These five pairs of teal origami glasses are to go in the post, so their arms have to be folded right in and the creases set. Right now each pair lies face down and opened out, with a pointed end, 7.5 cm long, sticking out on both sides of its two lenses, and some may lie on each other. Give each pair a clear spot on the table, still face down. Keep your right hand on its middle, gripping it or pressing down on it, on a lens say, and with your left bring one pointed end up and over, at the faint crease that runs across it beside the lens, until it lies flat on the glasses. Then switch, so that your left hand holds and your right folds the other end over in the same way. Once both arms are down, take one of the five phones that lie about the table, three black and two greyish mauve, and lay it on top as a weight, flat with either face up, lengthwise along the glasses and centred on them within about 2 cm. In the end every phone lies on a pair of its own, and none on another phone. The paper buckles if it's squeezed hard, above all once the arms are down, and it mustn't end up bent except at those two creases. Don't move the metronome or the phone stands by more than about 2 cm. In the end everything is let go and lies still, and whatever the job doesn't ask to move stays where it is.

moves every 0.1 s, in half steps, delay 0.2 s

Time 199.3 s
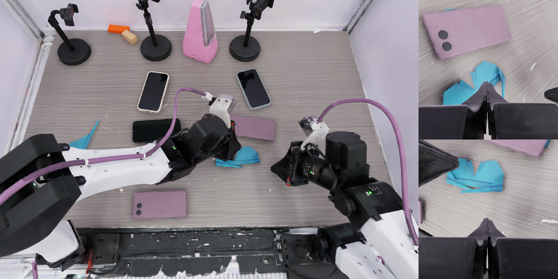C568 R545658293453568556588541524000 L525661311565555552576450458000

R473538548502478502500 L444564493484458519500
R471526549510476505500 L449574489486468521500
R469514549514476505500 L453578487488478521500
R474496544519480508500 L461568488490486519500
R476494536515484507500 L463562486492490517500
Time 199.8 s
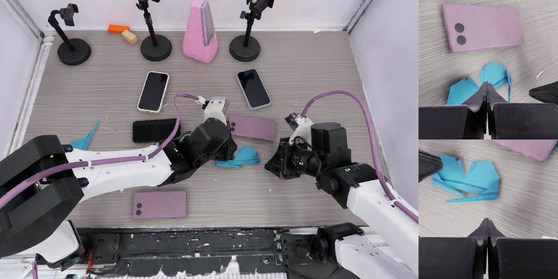C568 R543668298450573546587541528000 L522666312555560558583450473000

R481498526513486507500 L467556487494492516500
R484500521510486505500 L469552487494494516500
R487500515508490505500 L469552487494496516500
R489494509506492505500 L471548485497496514500
R491492505506494505500 L471544487497496514500
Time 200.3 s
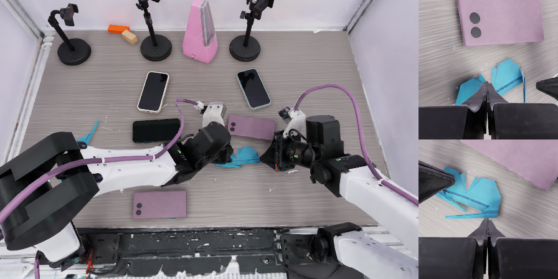C568 R540669303447571546584541534000 L520672312551564558585453477000

R492494501504494504500 L471542485497496514500
R492496501504494504500 L473534487497496512500
R494498499504494504500 L475524490499496510500
R494498499502494502500 L475522490499496508500
R496500498 L477522490499496508500
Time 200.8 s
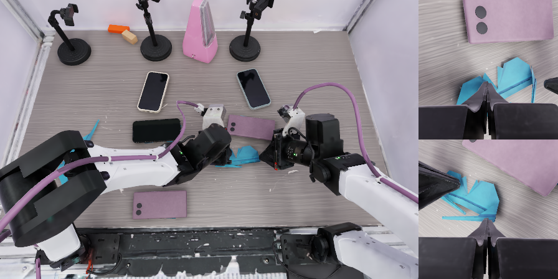C568 R540668304445569547583541536000 L519674311550566557586454477000

R498502496 L475522490499496508500
L475522490499496510500
L477522490499496508500
L475522490499496510500
L479518490499496508500
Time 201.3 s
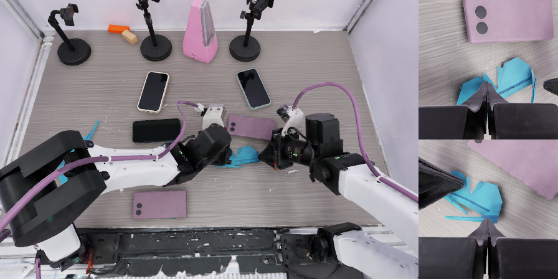C568 R539668304444568546582542539000 L519674311549566557586455478000

L483516490499498508500
L483514492499498508500
L483516492497500508500
L483516492497500508500
L485514493495500508500
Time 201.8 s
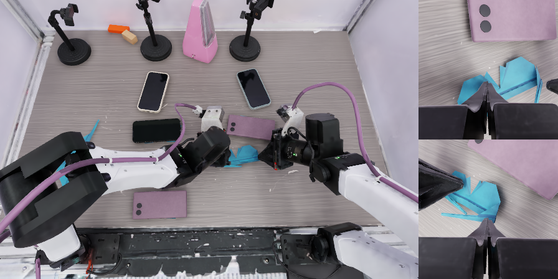C568 R539668304444568546582542539000 L519675311549565559586455479000

L485516493495500508500
L488514495497502508500
L488512495497502508500
L490512495497502506500
L490512495497502506500
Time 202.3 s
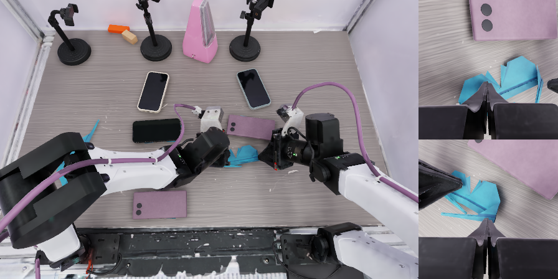C568 R539668304444569546582542539000 L518675311548565559587455479000

L490512495497502506500
L492512495497502506500
L492510495
L494510495
L494510495
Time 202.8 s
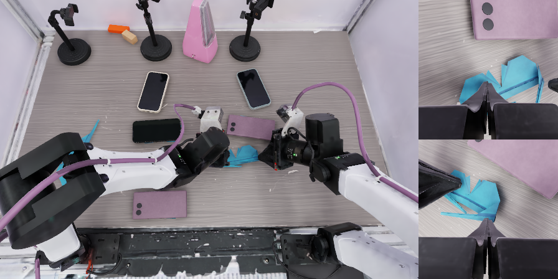C568 R539668304444569546582542538000 L518675311548565559587455479000

L494510495
L494510495
L496510496
L496510496
L496510496
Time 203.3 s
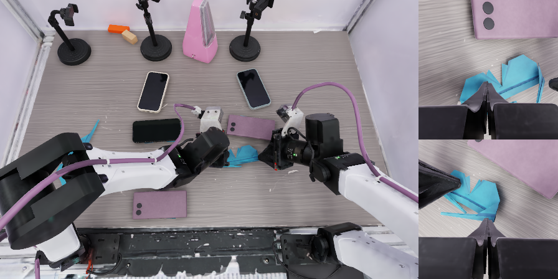C568 R539668304444569546582542538000 L517675311547566558587456479000

L496510498
L498510498
L498510498
L498510496
L498510496
L498510498
L498510498
L498510498
L500510496
R487496507503500506500 L500510498
R477492514505500511500 L500510498
R471502511501500510500 L500510500
R469514507495498510500 L500508498
R474524502493498507500 L500508498
R482526502494498503500 L500508498
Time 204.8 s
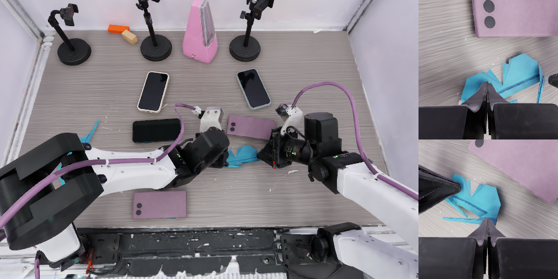C568 R537669305443568546582544538000 L517675310547566558587457478000

R486522503496498504500 L500508500
R488522501496496502500 L500508500
R490520499 L500508498
R490518499498498502500 L500508498
R490514497 L500508498
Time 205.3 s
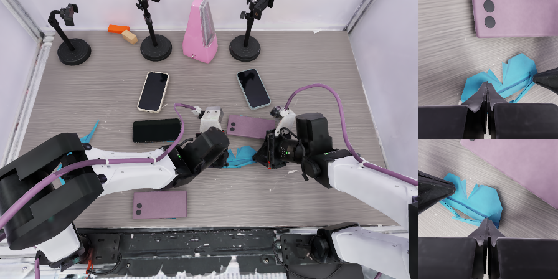C568 R536675305443571542582546535000 L517675310547566558587457478000

R490518495496498502500 L500508498
R494490501506498503500 L500508498
R495462508516500504500 L500508498
R513432491514500497500 L519478512505500490500
R533406475511500493500 L538446524512500481500
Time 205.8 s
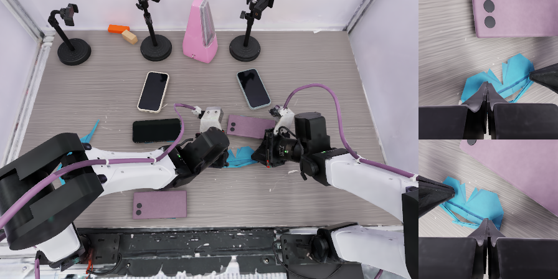C568 R536674307442569543581546536000 L517675310547566558587457478000

R540424464503500492500 L538436526512500479500
R542458460497498492500 L540428526514500477500
R537500453487498493500 L540422526514500477500
R527516450482496494500 L542418524514500475500
R516506459488494499500 L540414526514500475500
